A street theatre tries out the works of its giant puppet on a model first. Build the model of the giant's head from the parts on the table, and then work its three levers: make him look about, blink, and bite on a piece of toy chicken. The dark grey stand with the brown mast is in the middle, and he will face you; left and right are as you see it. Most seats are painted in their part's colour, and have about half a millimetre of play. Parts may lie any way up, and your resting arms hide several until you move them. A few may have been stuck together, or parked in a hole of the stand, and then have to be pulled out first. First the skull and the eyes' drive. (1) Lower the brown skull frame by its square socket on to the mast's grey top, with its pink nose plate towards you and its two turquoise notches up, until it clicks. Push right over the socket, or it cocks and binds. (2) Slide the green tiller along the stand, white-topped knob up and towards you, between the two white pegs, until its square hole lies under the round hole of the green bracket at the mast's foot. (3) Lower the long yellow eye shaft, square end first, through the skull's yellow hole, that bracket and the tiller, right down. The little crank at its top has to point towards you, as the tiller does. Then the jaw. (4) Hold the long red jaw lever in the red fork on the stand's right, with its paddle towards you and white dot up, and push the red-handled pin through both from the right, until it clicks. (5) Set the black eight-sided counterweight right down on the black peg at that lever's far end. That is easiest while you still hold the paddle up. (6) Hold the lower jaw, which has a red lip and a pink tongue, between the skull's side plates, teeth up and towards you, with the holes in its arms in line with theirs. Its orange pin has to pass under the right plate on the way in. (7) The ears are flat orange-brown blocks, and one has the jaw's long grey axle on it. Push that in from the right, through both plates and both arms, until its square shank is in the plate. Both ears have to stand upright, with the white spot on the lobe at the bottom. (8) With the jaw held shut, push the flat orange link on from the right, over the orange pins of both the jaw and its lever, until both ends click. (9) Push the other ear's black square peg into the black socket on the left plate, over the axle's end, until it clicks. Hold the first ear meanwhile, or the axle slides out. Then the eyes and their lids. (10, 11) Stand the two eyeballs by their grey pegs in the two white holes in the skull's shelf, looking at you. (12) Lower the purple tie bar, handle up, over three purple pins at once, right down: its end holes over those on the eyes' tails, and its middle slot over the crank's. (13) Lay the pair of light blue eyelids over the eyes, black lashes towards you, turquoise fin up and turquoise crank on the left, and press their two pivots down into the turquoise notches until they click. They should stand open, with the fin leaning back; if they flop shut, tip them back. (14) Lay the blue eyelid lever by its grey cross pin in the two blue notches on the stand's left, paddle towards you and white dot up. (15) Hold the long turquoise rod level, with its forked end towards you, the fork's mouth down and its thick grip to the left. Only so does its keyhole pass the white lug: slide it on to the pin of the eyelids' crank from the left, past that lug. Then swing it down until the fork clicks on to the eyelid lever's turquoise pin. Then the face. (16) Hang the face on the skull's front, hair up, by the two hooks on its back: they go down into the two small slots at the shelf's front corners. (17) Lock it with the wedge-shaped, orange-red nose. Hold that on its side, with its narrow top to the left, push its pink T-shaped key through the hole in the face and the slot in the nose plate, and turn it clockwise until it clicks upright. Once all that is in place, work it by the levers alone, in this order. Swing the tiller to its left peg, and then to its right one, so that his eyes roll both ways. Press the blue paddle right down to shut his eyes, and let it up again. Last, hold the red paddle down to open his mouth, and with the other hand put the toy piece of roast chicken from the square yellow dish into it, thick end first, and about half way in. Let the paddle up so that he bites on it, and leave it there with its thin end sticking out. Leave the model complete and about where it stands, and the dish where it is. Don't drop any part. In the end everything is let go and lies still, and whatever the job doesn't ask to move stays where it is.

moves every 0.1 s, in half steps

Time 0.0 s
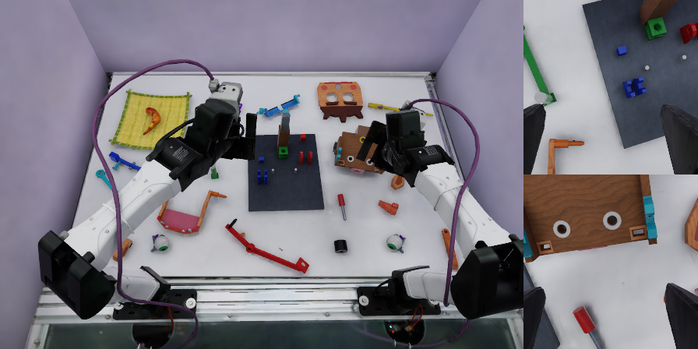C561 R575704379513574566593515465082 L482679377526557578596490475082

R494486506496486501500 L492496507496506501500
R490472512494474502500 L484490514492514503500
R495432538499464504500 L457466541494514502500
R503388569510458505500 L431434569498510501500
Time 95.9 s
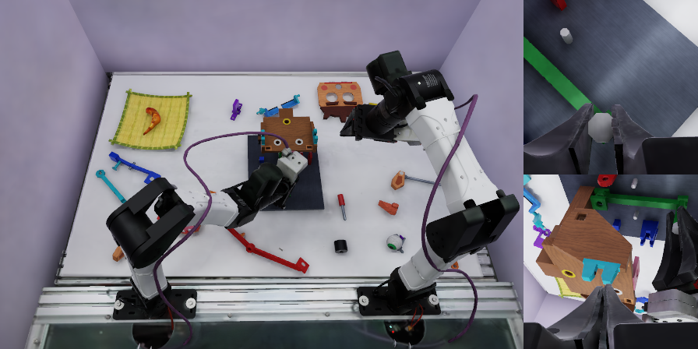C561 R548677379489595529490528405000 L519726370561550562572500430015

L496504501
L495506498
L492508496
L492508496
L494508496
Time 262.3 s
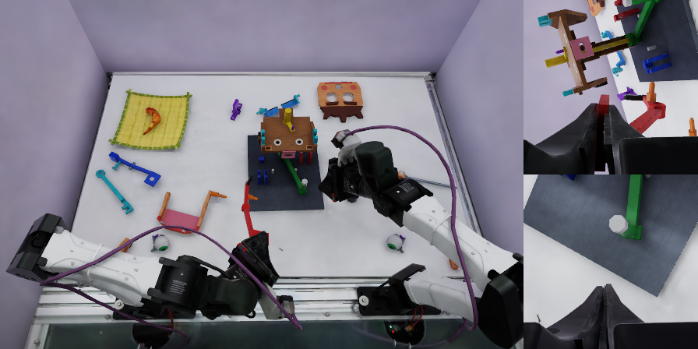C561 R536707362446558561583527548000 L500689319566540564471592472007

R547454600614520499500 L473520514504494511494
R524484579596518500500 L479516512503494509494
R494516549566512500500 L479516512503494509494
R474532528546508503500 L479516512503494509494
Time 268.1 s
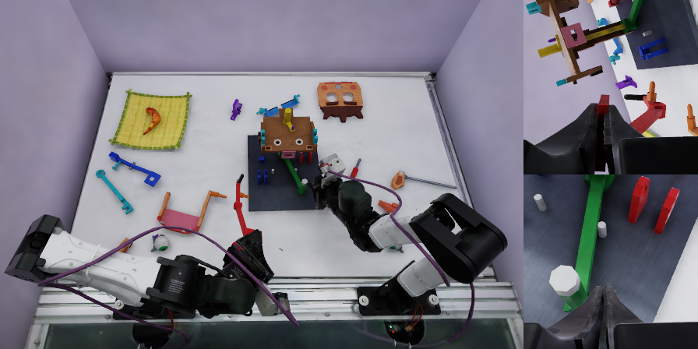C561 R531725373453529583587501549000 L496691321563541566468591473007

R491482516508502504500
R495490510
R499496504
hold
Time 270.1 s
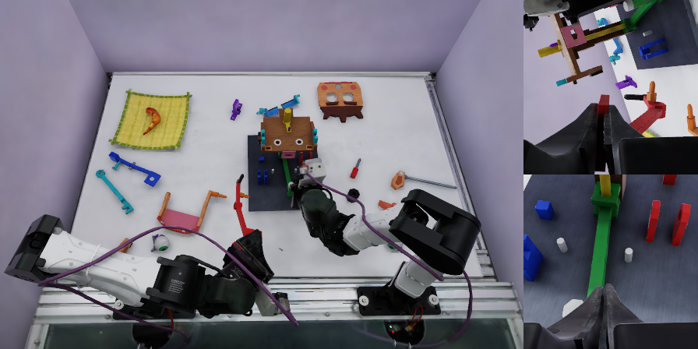C561 R520721373478523595598503522000 L496691321563541566468591473007

R505524490491518493500
R505524490493514492500
R503524490493512492500
R497522491493508492500
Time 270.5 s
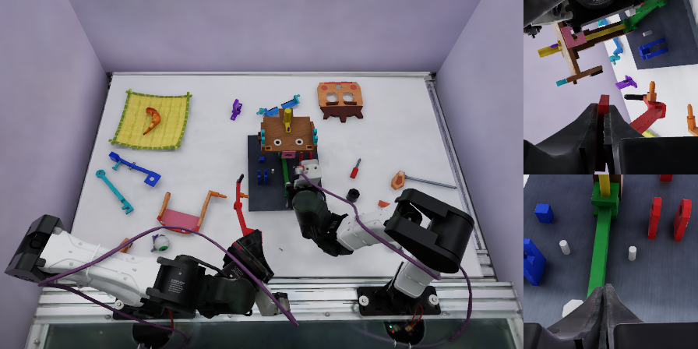C561 R519721373484523596599503516000 L496691321563541566468591473007

R499520490493506492500
R504520492493506492500
R509520490493504492500
R510522492493502492500
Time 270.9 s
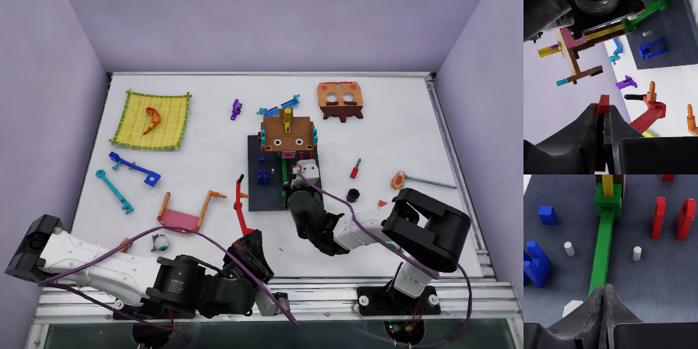C561 R518721373486523596599503514000 L496691321563541566468591473007

R509522490493502492500
R509522490495502491500
R508520493495502493500
R506514494496500495500
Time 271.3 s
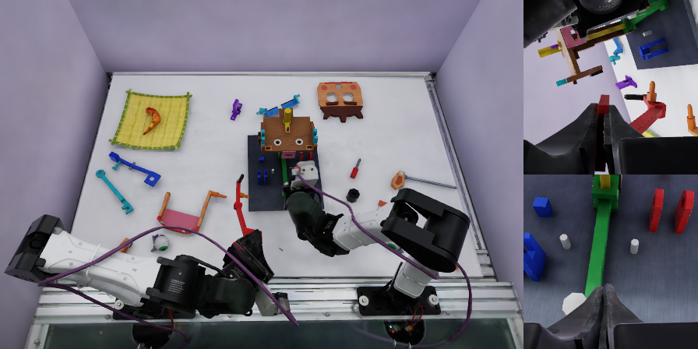C561 R518723372487525596599501513000 L496691321563541566468591473007

R506510498
R504504499
hold
hold
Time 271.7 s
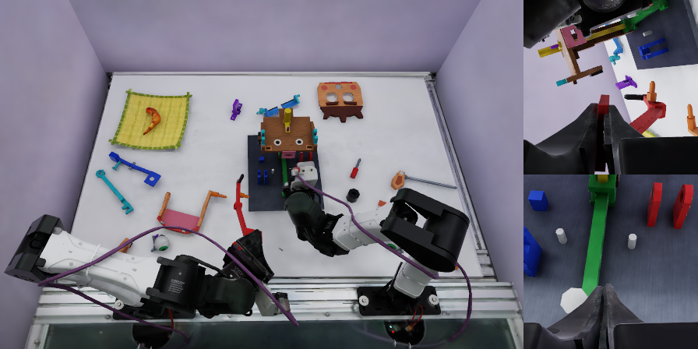C561 R519724371487526596599500513000 L496691321563541566468591473007

hold
R504500499
R506500500500496500500
R510502492
R514502486499498498500
R514498467497496499500
R512490455498494501500
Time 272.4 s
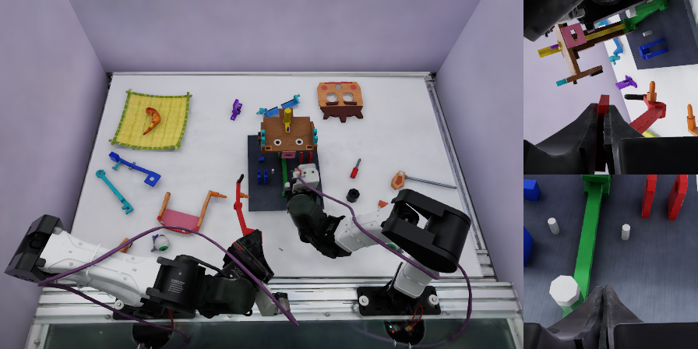C561 R520725369487528595599499514000 L496691321563541566468591473007

R512480451497494503500
R511474454495496504500
R518472468493502505540
R524472477489504506540
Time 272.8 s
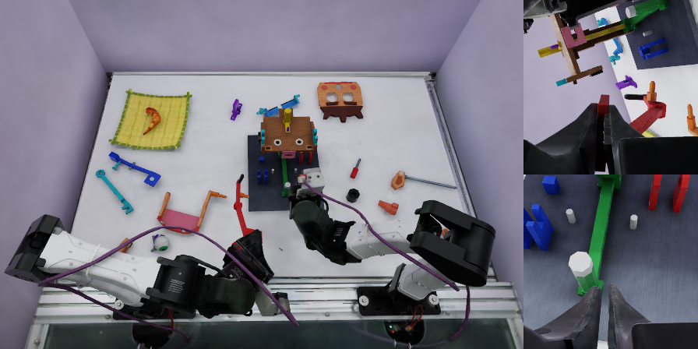C561 R521719364482528594598504517021 L496691321563541566468591473007

R528464477486504509540
R525454476485504516540
R513426476483498540540
R498402477482494562527
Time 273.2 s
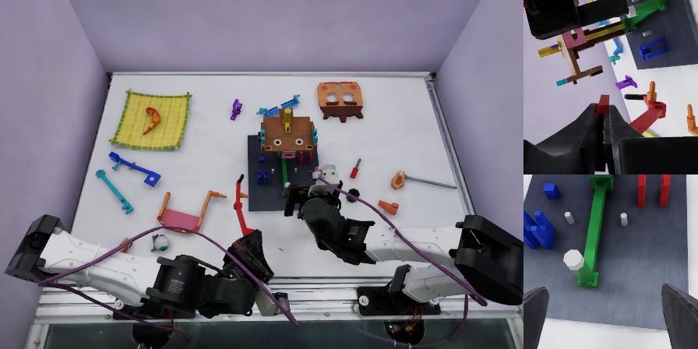C561 R524711360481531593598516515078 L496691321563541566468591473007

R502420499475494585505 L502496499499500498494
R511448519472498599500 L504492499501500496494
R528504537466500599500 L526476497500500489494
R537548538462498596500 L549460493503500484494
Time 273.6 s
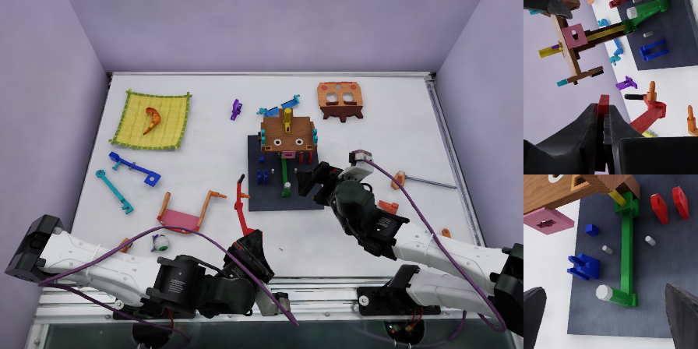C561 R529701365474529592584554507081 L497691321563541566469591473007

R536556536465496591500 L594440483505500477494
R531532538473496590500 L629416475506500468494
R519504540482494585500 L655420476505500466494
R517492543487492577500 L663428480506500464494
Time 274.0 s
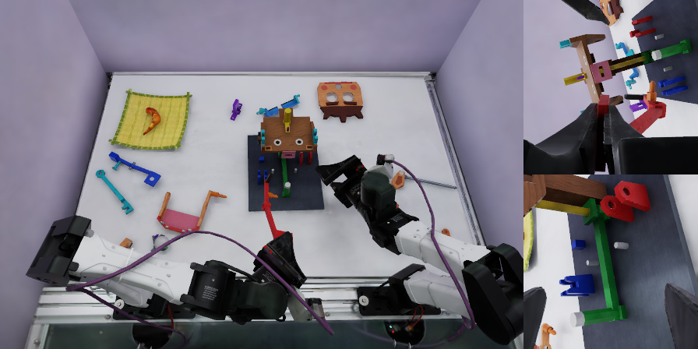C561 R542714373470536588554582484081 L516685317567535566475594476007

R527488546491492571500 L644452499507498466494
R538488548494494566500 L628472518506496470494
R541492536496496554500 L596490536506496475494
R537490525499496545500 L577492543505496477494
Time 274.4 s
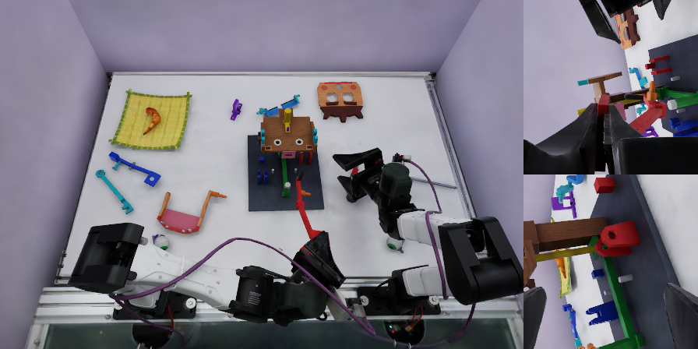C561 R553717382467536587528592472081 L533686319568527568482596479007

R512478509506492530500 L562488537503500478494
R496476499509490518500 L555486535503502480494
R485476495510488509500 L550488533503502480494
R485482493508490506500 L546490534504502482494
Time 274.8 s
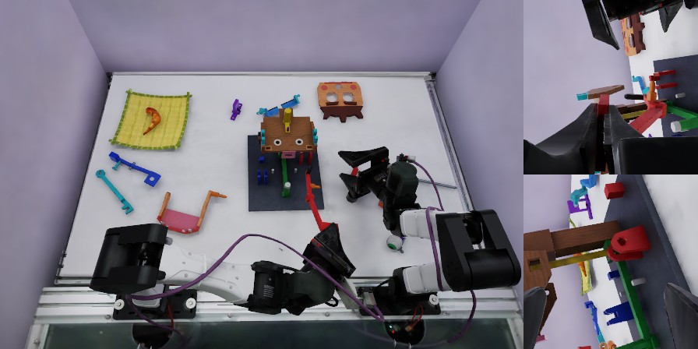C561 R554716383464533587520594472081 L539689325568523569487597481007

R489486493508492504500 L543492536505502483494
R492486494510492503500 L541492538505502483494
R492488496507494502500 L539492539507502483494
R497494497504496501500 L538492540507502483494
